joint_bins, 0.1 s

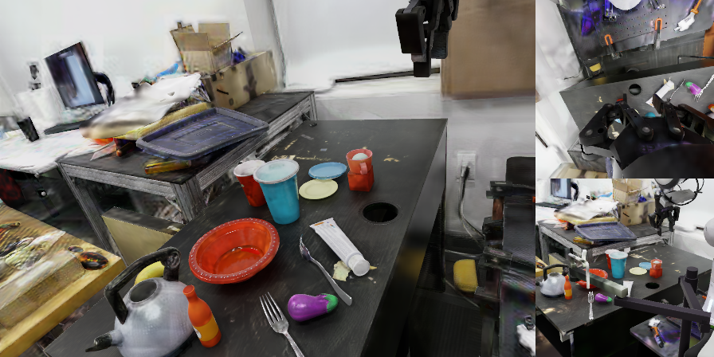R joints -3 -46 10 -162 -5 117 20, 304 -2 313, 2 -18 -98, 25 95 -17, 54. Camera 232 537 441, 53 -71 -46, -84 -49 -22

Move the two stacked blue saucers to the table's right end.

125 135 122 128 128 137 125 56
